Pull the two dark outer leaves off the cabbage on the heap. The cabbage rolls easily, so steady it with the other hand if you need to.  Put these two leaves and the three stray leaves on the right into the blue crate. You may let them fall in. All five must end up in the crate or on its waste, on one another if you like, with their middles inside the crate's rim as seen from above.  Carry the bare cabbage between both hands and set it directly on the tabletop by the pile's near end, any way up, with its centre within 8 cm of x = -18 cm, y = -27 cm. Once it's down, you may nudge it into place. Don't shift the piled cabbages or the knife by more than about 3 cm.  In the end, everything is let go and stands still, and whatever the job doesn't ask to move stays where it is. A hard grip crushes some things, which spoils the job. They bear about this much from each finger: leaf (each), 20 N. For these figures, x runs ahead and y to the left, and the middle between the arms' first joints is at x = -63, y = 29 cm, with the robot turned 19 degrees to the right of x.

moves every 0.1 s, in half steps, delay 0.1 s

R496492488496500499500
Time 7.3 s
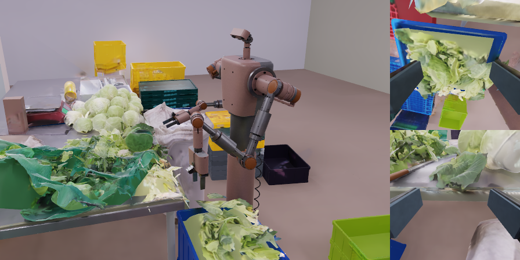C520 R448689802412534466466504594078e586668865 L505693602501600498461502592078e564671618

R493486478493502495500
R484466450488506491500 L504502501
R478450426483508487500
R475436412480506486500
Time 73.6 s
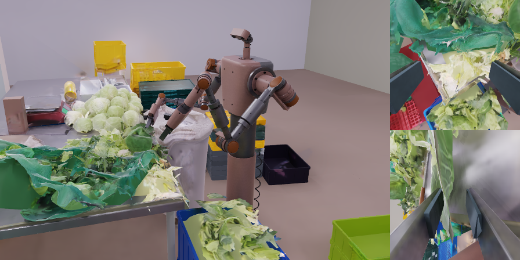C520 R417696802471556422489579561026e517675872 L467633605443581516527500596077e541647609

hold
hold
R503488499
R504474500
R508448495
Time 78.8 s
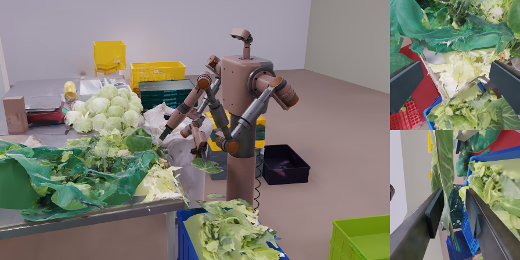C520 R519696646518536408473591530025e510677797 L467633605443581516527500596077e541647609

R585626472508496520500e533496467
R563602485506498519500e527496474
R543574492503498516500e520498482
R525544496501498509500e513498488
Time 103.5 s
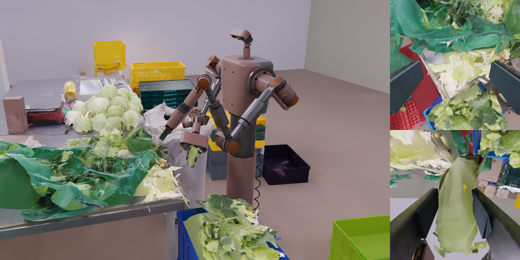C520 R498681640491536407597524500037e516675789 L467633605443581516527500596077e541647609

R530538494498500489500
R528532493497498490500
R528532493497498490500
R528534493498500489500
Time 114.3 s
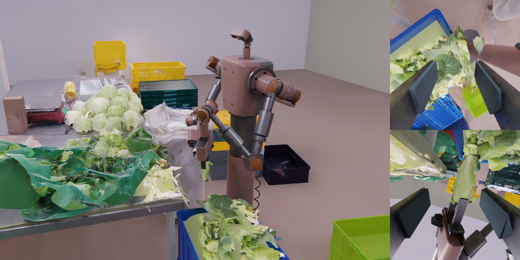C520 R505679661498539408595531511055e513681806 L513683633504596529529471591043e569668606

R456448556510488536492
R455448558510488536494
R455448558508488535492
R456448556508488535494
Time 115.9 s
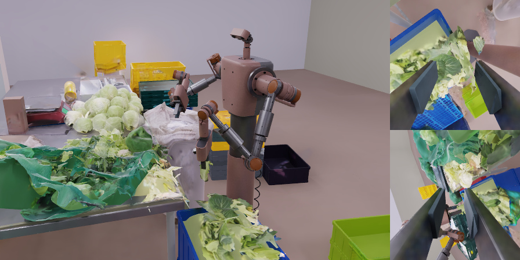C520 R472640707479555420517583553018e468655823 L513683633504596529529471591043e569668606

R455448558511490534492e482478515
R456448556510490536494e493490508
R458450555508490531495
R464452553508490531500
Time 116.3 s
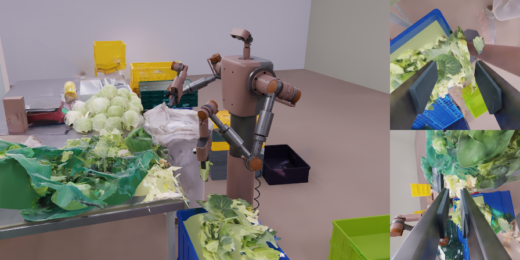C520 R464630718472555422492580559009e464650827 L513683633504596529529471591043e569668606

R468464540506494524500e499498502
R480476527505496515500e513518481
R494488511
R499496502
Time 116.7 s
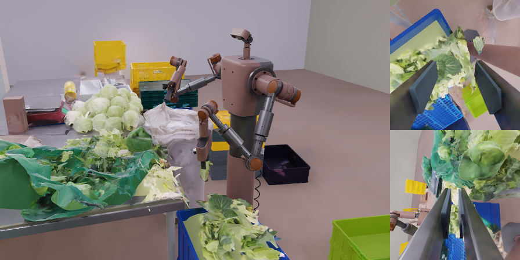C520 R459624725467554423480576562008e463648829 L513683633504596529529471591043e569668606

hold
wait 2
L507516488498494499500e519506494
L528554453492480499500e570518479
L559594409481466499500e630524460
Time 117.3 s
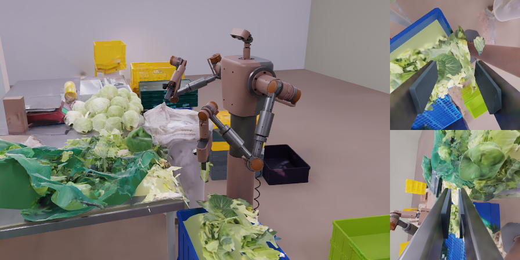C520 R459624725467554423480576562008e463648828 L514688630502596528523473593043e577669604

L587610374472462500500e669514451
L601598365468466501500e675496452
L594572379468476501500e649482459
L566540420477488500500e595480473
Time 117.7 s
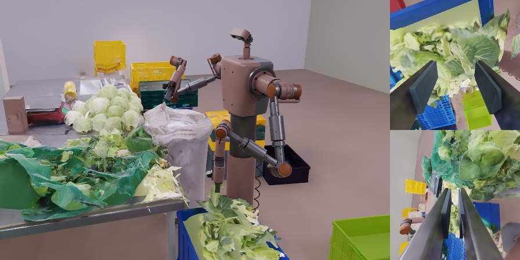C520 R459624725467554423480576562008e463648828 L532707605496600507500493600043e602671596

L529514468490496498500e538490489
L507502492
hold
hold
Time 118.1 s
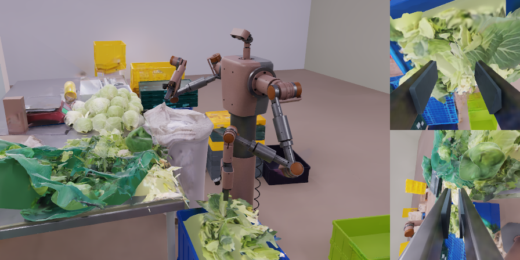C520 R459624725467554423480576562008e463648828 L536709600497600502498498600043e612669594

hold
L499500502500500500535
L499500502500500500535
L500500500500500500518
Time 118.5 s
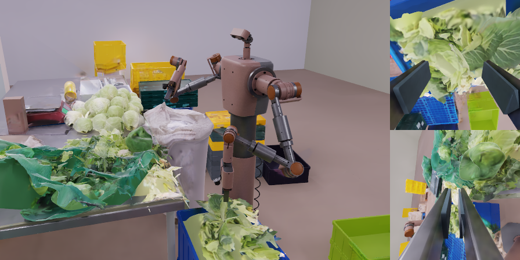C520 R459624725467554423480576562008e463648828 L536709601497600502498498600078e612669594

hold
hold
hold
hold
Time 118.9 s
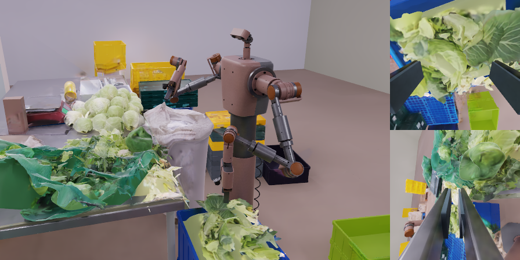C520 R459624725467554423480576562008e463648828 L536709601497600502498498600078e612669594

hold
hold
hold
L496486499
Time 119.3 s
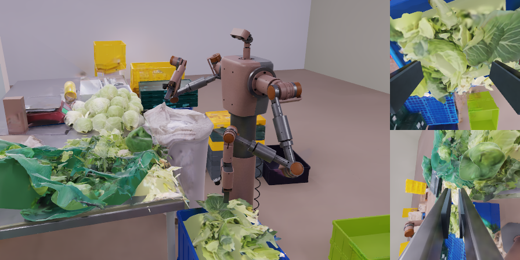C520 R459624725467554423480576562008e463648828 L536709601497600502498498600078e610670595

L491472497
L479440494
L470414493e371548595
L462398494e364518563
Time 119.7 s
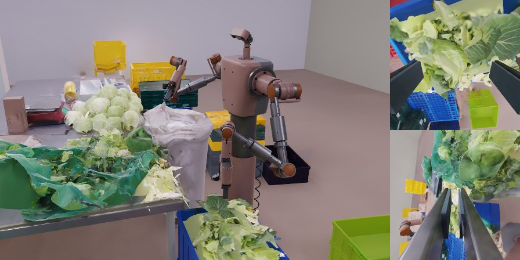C520 R459624725467554423480576562008e463648828 L533698599498600501500499600078e598672600

L460394498503496503500
L458394493500500504500
L453398494500502506500
L446406497500504511500
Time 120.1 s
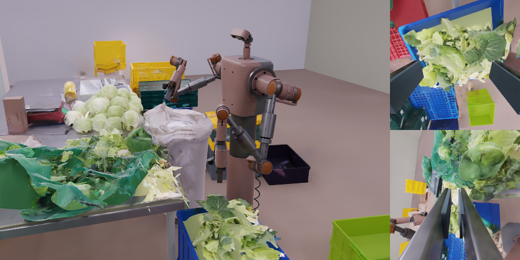C520 R459624725467554423480576562008e463648828 L525677598496600502499498600078e575669604

L438412501501506513500
L428420505502508518500e440446472
L421426507501510520500e452448469
L414434509502512524500
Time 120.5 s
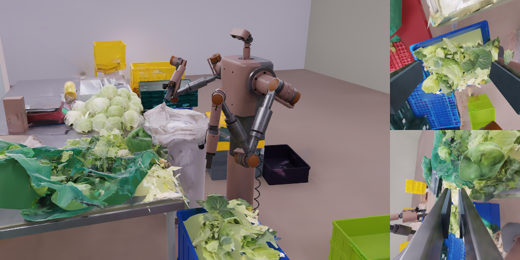C520 R459624725467554423480576562008e463648828 L511660599484599504504497600078e561660601

L408440513502514529500
L435460510501510520500
L462476505500504511500
L473484503502502507500
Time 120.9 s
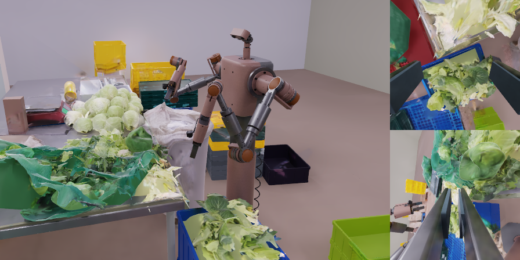C520 R459624725467554423480576562008e463648828 L498651600471595506511497599078e555654599

L475486506502504507500
L475484506501504509500
L475484504501504509500
L473486503502504507500
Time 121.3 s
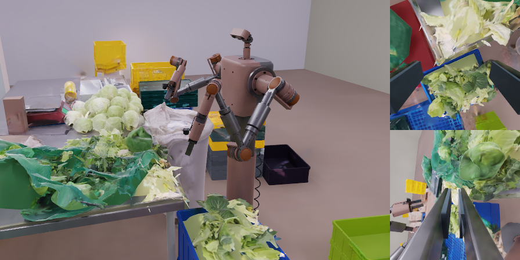C520 R459624725467554423480576562008e463648828 L493649601466594508514497599078e554652599

L478488502500502506500
L479488505500502506500
L477486504500504506500
L475484504502504507500
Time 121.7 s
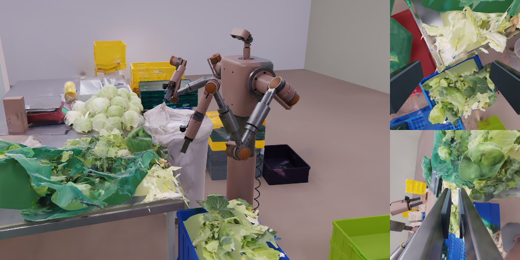C520 R459624725467554423480576562008e463648828 L488646602461592509517497599078e552651599

L473486503502504507500
L473486505501504509500
L475484506501502509500
L475486504502502507500
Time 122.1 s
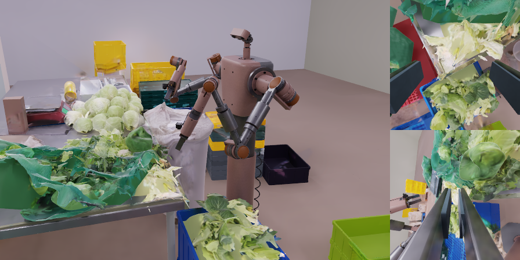C520 R459624725467554423480576562008e463648828 L482643603456589511520498598078e550649599

L480488503500504506500
L480488503500504506500
L477488504500502506500
L478488502500502506500
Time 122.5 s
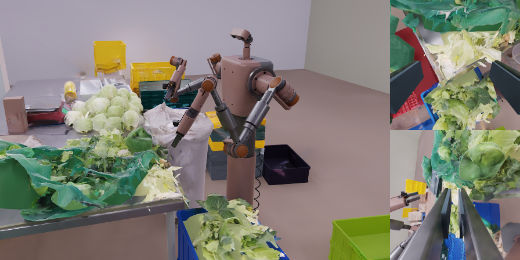C520 R459624725467554423480576562008e463648828 L478640604453587512522498598078e549648599

L482488504500502504500
L484490503502502505500e490498511
L484492503500502504500
L484492503500502504500
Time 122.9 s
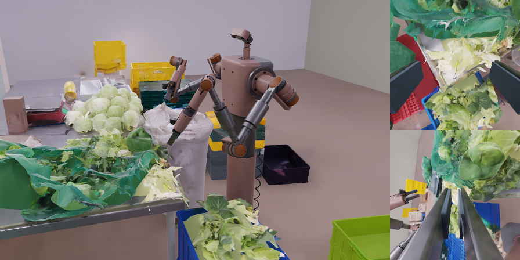C520 R459624725467554423480576562008e463648828 L475638604450585513523499597078e548648600

L486492503
L489492502501502503500
L491494501500502504500
L491496501
